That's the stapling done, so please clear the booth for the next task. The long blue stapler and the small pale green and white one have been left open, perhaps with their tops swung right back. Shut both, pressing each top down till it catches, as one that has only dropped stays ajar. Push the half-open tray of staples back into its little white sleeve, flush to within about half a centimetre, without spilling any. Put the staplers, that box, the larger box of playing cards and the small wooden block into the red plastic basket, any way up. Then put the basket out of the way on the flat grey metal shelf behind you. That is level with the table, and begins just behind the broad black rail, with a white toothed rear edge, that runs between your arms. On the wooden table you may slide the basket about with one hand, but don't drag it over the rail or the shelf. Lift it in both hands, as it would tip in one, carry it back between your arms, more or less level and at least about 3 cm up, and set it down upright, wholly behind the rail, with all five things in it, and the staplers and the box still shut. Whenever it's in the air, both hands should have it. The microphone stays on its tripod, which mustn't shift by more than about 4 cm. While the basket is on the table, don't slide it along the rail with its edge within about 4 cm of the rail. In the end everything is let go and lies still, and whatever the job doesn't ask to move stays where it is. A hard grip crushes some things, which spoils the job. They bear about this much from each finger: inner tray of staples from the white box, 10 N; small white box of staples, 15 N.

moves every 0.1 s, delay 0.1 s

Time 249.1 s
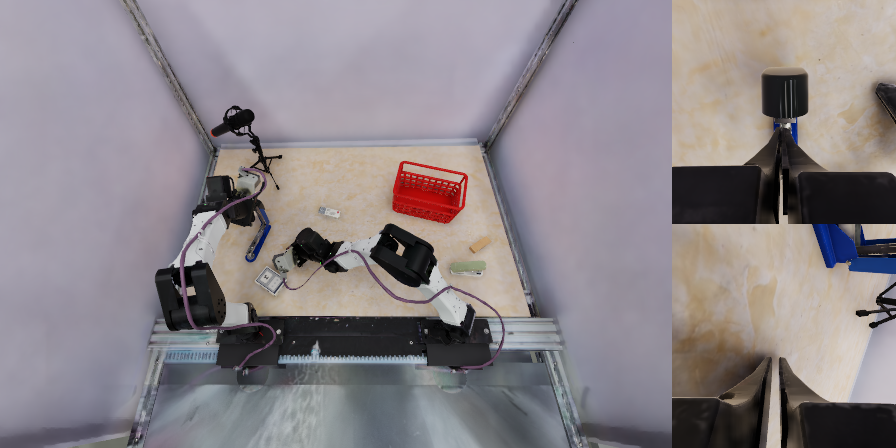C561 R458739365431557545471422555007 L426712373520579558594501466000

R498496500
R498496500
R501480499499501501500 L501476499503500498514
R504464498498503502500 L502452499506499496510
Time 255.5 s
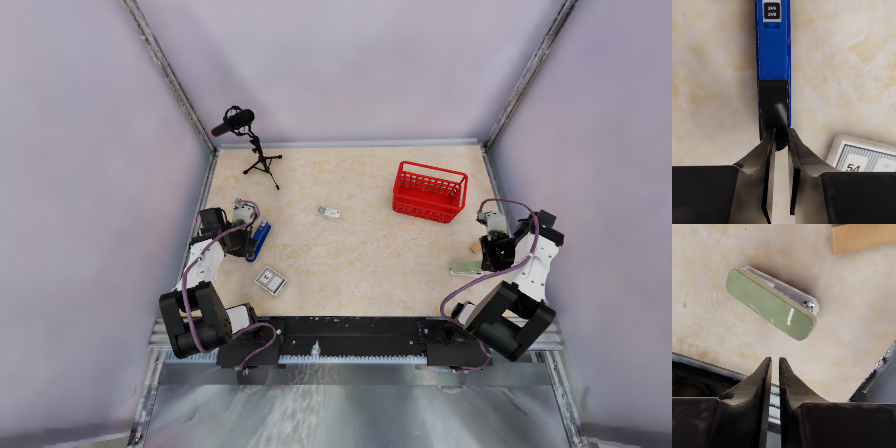C561 R605715330482593533594507533007 L421726353521583552594497466010

R511496514507499495500 L518465509500499501537
R507498509504500496500 L524470512500499501528
R504499506 L519476509
R502500503 L514480510500496500540
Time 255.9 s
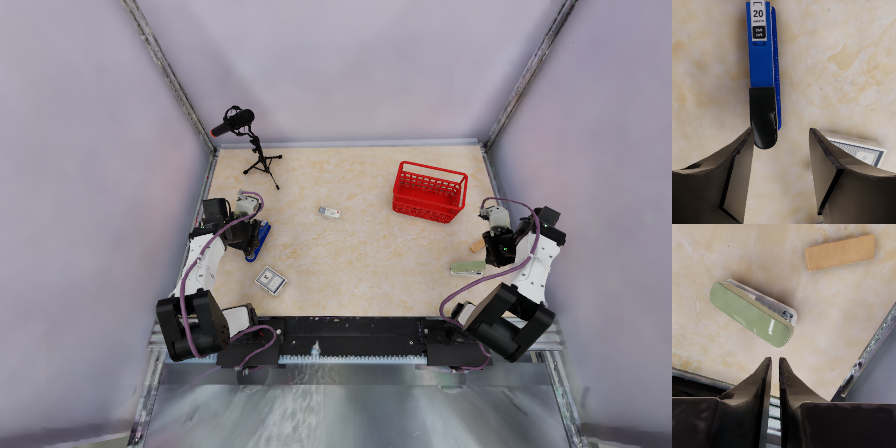C561 R608713334486591539594499535007 L426718355522583551593498464046

L512483511500495500540
L514484512501496500532
R499501498 L514485513501497500500
R499501498 L510486512502496500500
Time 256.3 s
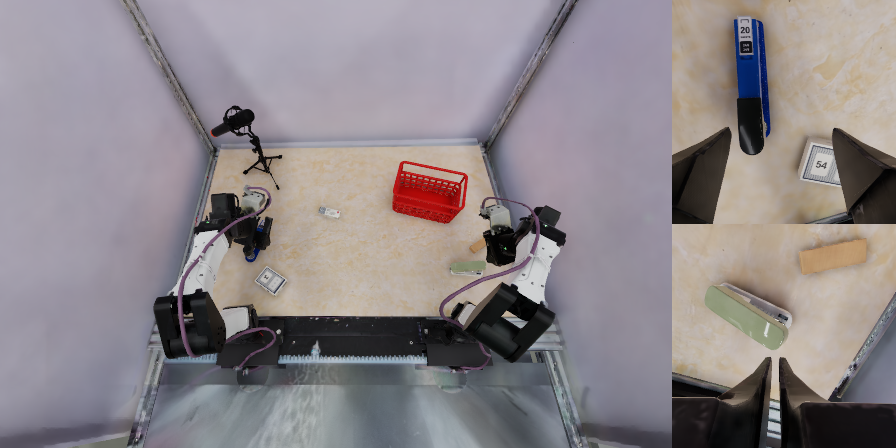C561 R609713335487591540594498535007 L431716357522584551593497464087

R499501498 L508485513502497500500
R499501498 L508485513503497500500
R500501498 L508484514503497500500
R500501498 L509484514503497500500
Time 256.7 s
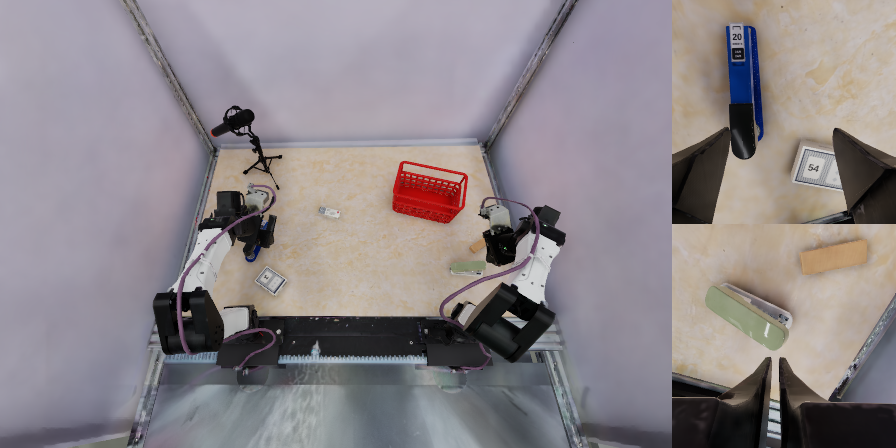C561 R608713335487591540594498535007 L433716358521584550594497465087

R500501498 L507485514503498500500
R500501498 L504485512504498500500
L502486511504498500500
L502486510504498501500
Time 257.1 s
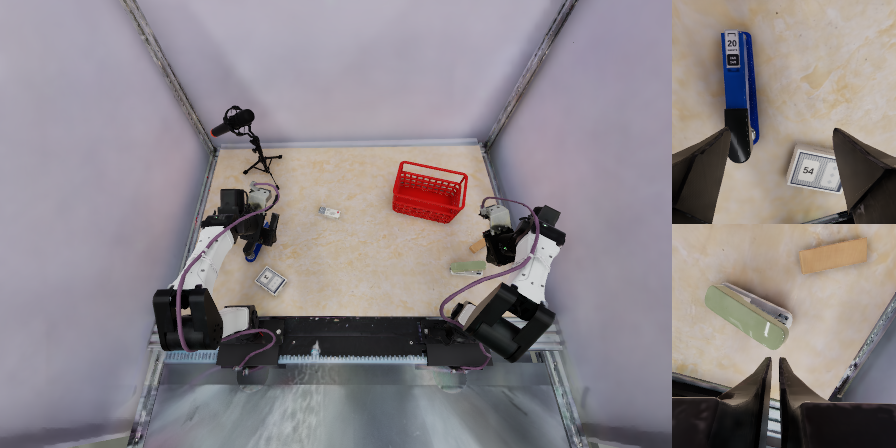C561 R608713335488591539594498534007 L435715359521584549594496466087

L502486510504498501500
L502486510504498501500
L501488509503498500500
L500492506
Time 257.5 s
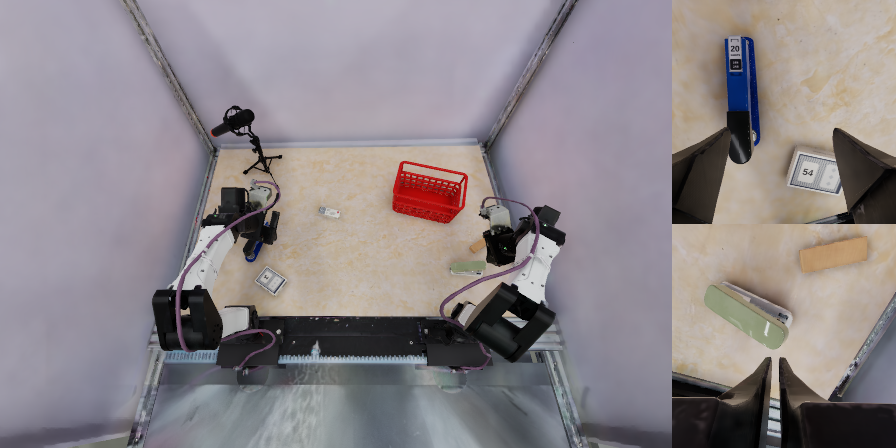C561 R609713335488591539594498534007 L435713360520583551594498466087

L500497502
hold
L500502499
L500502499
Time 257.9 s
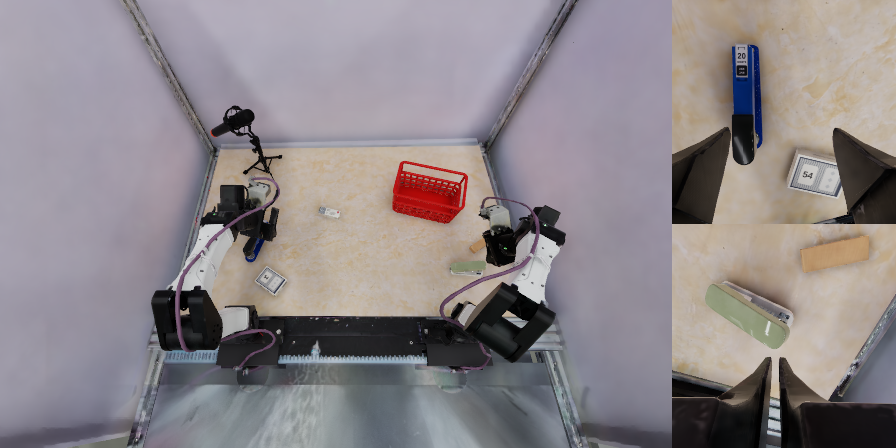C561 R608713334487591539594498534007 L435711362520582553595498468087

L500501499
hold
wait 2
R497508502 L513501506
R495516503 L526502514501500500500
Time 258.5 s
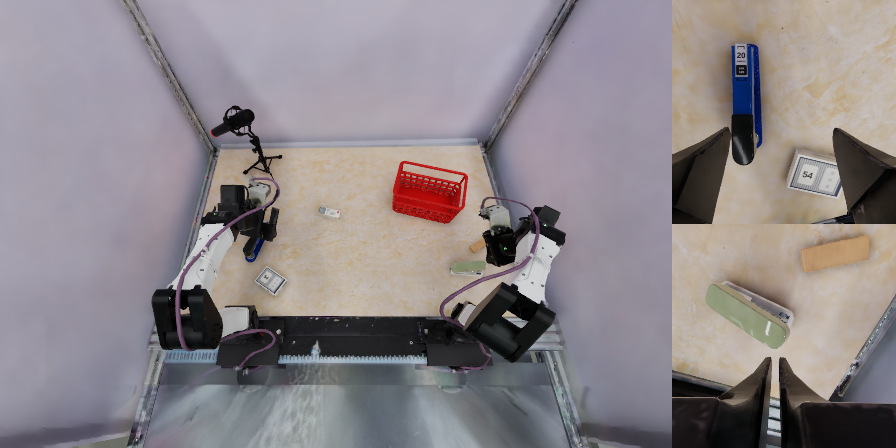C561 R608713334487591539594499534007 L435712362520583553595498468087

R492523504 L537503521
R494522503 L527502520
R499519504 L525500524504496500500
R503516505 L526498527505495499500
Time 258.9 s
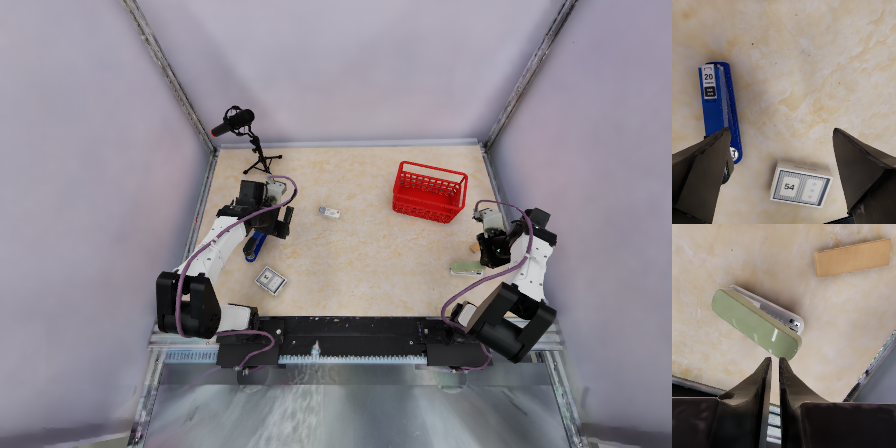C561 R606718335486592537594500535007 L446714365522584549593497464087

R503519504 L533498531505495499500
R502516503 L527498525505496499500
R503515502 L526498526505495499500
R505513503 L527498526505495499500
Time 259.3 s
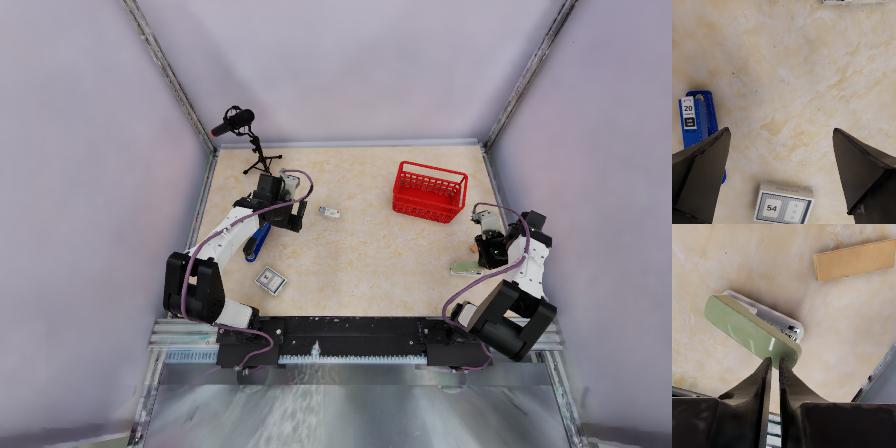C561 R606721335486592538594500535007 L456715371521584550594497465087

R505516501 L535498531505496499500
R505514500 L528499525504497499500
R505514500 L527499524504496499500
R505515500 L527498525504495499500
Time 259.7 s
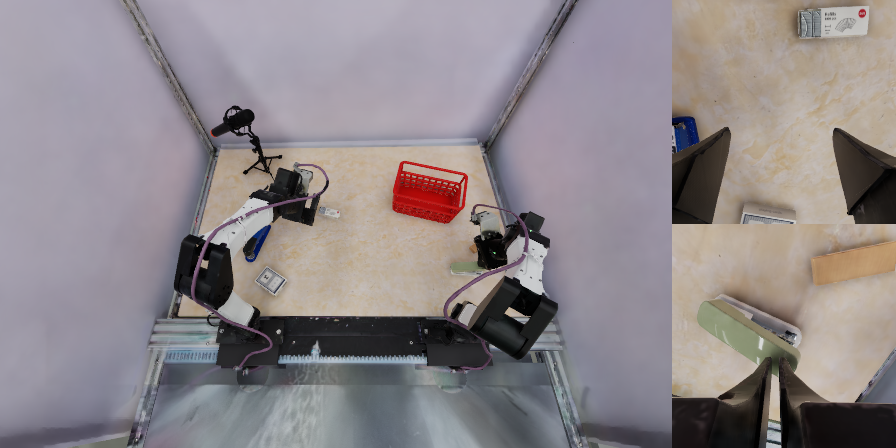C561 R606724336486591538594499535007 L465716377521583551594498465087

R506517499 L535498529505496499500
R506515498 L529499523504497499500
R504511498 L527502522504496499500
R503507499 L527502524504496500500
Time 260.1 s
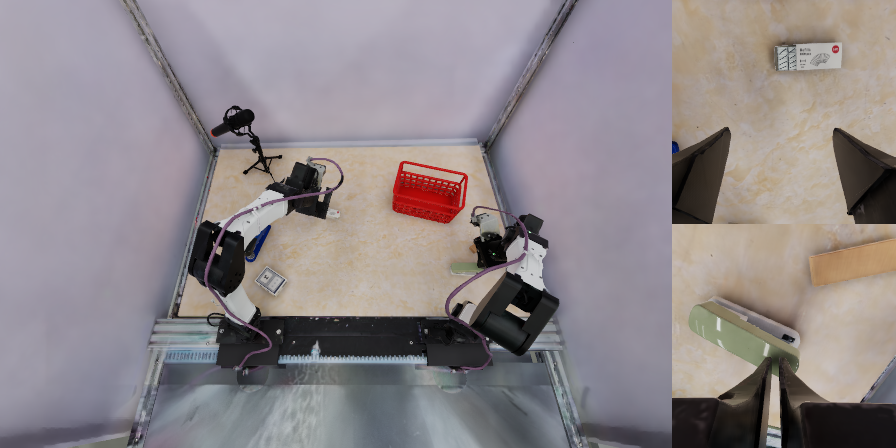C561 R607727336487592538594500534007 L475716383521583552594498466087

R503505500 L534502529504496500500
R502506499 L527502523504497500500
R502506499 L518515518503497500500
R501505499 L508527515502496500500
